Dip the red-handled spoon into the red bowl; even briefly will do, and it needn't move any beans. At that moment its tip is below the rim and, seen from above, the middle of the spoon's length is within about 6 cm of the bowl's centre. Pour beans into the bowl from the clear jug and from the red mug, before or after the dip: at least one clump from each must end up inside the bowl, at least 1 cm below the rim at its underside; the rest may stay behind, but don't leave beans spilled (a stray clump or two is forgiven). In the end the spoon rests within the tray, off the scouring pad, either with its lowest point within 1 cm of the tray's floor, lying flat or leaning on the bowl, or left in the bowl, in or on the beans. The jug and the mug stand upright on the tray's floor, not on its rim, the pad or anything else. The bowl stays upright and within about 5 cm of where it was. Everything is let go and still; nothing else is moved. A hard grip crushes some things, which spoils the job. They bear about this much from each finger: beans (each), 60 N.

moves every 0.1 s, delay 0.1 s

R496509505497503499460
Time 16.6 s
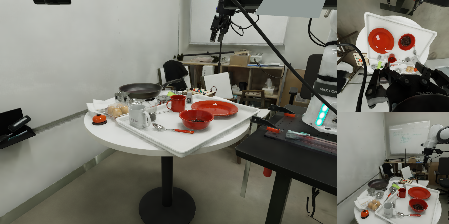C520 R553509493480597511445498417090e645405408

R493517510493506498460
R487528517489510497460
R482534524485513496465
R483528523487510496475
R481530524486511495484
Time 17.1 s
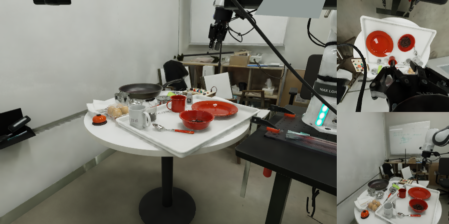C520 R551519497483599502436490423045e635405417

R479532524485512495493
R481527521486511496500
R480530524486512495500
R479533525485513495500
R480529523486512495500
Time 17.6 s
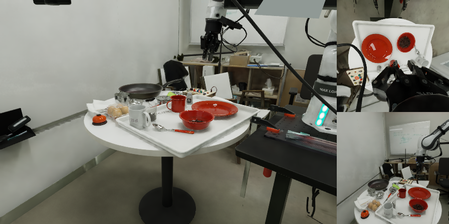C520 R546529503487599489427483434042e621407429

R480531525485512495500
R479533527484513495500
R481529525485512496500
R480532527485513495500
R479534527484513495500
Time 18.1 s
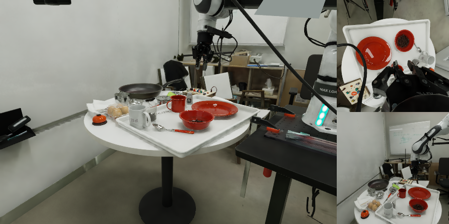C520 R541541510490596475418478448042e607416443

R481529525486512496500
R480531526485512496500
R479533527484513495500
R480528524485512496500
R478532526485513496500
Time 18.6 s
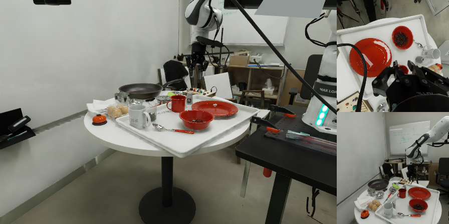C520 R536553517491591460410475465042e597429456

R476534526484514496500
R478529524486512496500
R478528523486511497500
R479525521487510497500
R480521519488509498500
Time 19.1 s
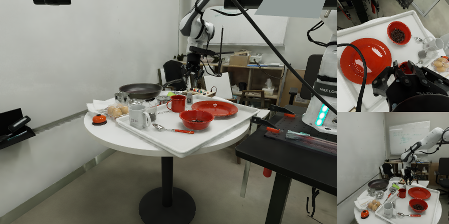C520 R531564523489585448405476481042e591445468

R483517518490508498500
R486510514492506499500
R488507511493506499500
R488505509494505500500
R489504509494505500500
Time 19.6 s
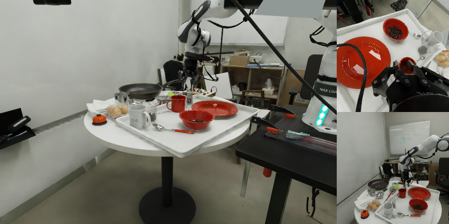C520 R528570527487581443403477489042e590458475

R490505508494505500500
R491505508494505499500
R491505508494505499500
R491504507495504500500
R492502505496504500500
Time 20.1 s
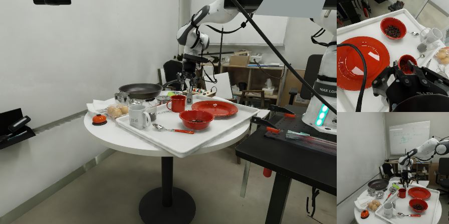C520 R526573529486579440403478494042e590465477

R494500504496503500500
R495497502497502500500
R495496502497502501500
R496496502497502501500
R497496501497502501500
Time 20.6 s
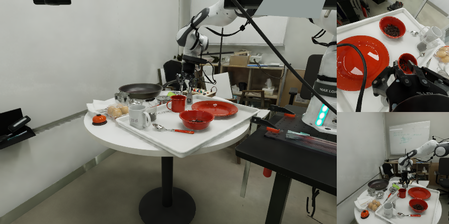C520 R525574530486578439403478495042e590468478

R498497501498502500500
R498499501
hold
hold
hold
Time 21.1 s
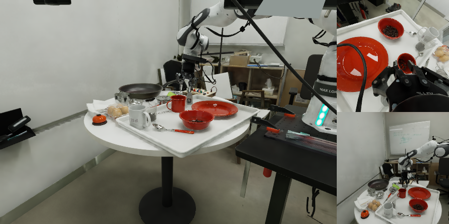C520 R525573530484577438403478497042e590470479

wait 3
R502511496
R502522493
R502532489
R501538487
R500533490
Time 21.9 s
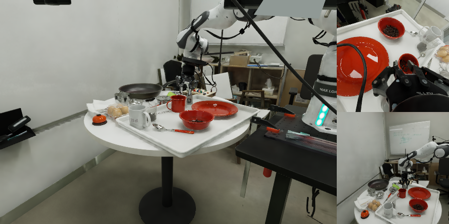C520 R525579528485576436402479498042e590472479

R500524493
R500513497503499502480
R500506499503499502480
R500503500503498502483
R500503500503498502493
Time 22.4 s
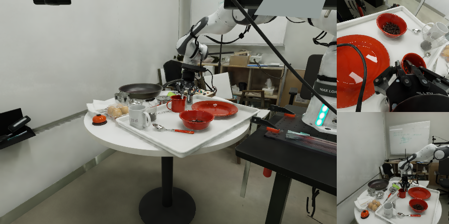C520 R525584526485575436402479499022e589474479

R500503500503498502500
R500503500503498502500
R501503500502499502500
R501501499
R502499499
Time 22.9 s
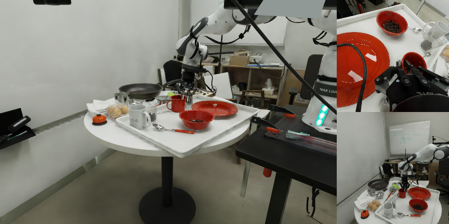C520 R525586526484576437403477497022e589474479

R502497499
R501496499
R501497499500500500478
R501498500500500499478
R501500500500500499481
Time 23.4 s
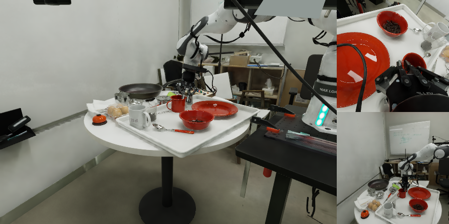C520 R525585526484576437403477497010e589473479

R501501500500500499491
R500501501501500499491
R500501501501500499491
hold
hold
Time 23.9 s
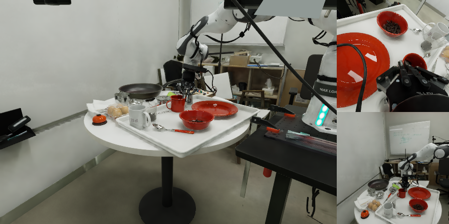C520 R525585526484576438403477497010e589472479

hold
hold
R501488501
R501475501
R501458500
R501445499
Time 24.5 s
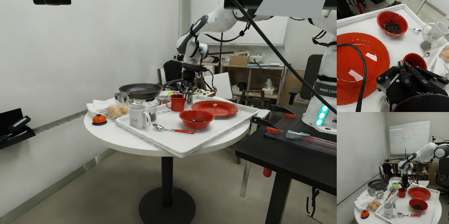C520 R524580527484578439403477497010e589469478

R502454497
R504468493497500499491
R506484492496499498491
R507494491496499498491
R506497492496499498491
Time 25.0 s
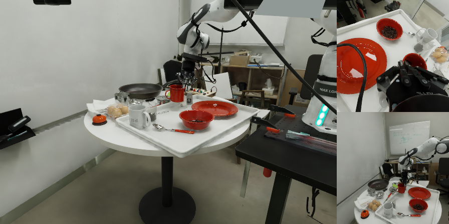C520 R524571528482578440403476497010e590462477

R505496494497499498491
R503495497
R502495499
R501496501
R500497502
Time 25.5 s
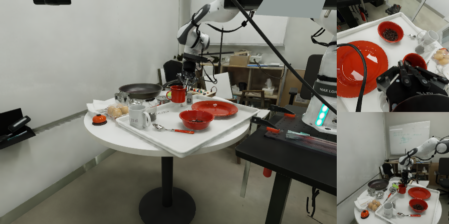C520 R525571525484577438403478497010e590462477

R499498502
R499499502
R499500502
hold
hold
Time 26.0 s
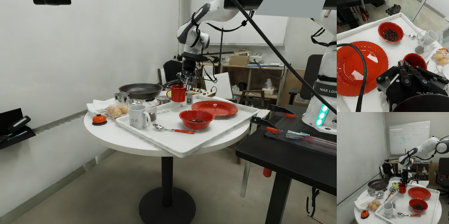C520 R525570526485577438403478497010e590459475

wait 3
R499502500
R499502500
R499502500
R502499494504502499491
R504496489508505497491
R508494481514508494491
R512490472518510492491
R519488464522511490491
R525487459524512489491
R531489456525513489491
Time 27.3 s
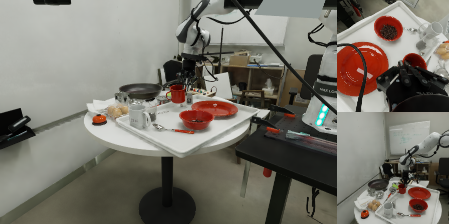C520 R524570522485588455401486504010e588446466

R534490455525514490491
R536492455525514490491
R537492457525514490491
R537492459525514490491
R535491460525513491491
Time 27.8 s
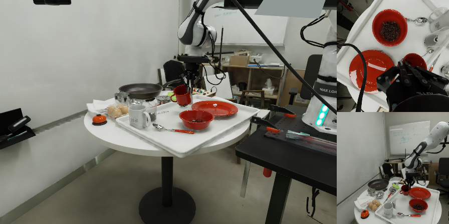C520 R531571509494599485402497518009e587430446

R533490461525513492491
R531490462524513493491
R530490463524513493491
R528491463524513494491
R526492464524513495491
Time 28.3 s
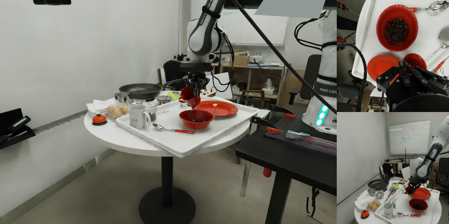C520 R539570495511598518407504536009e585424423

R525493465524512495491
R524496468524512494491
R523497472525512494491
R522498477525511492491
R522498480525511491491
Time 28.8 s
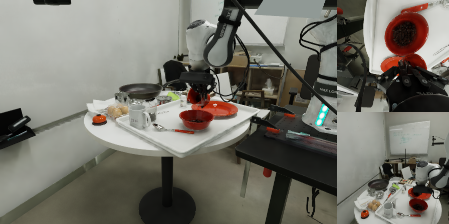C520 R545569482523589539413501549009e581427399

R517496491519507493491
R513496495519505492491
R511496497519505490491
R507497498520505487491
R501499498521503484491
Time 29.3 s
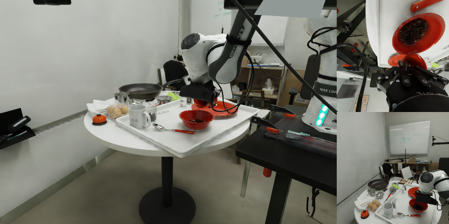C520 R550570475538574556418500557009e579440377

R497502499521501483491
R495503501520500483491
R496502504516499486491
R495499505515499485491
R495497504515499484491
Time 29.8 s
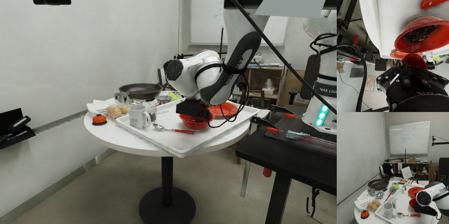C520 R549573473551551569419504558009e576457365

R494495502515500485491
R493496501514499486491
R495496502510499490491
R497496503506499494491
R499495504502500497491
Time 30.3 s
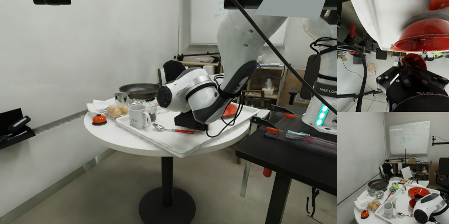C520 R547573473557531576419508558009e574470362

R500493503
R501493502
R501493501
R501493501
R501494501
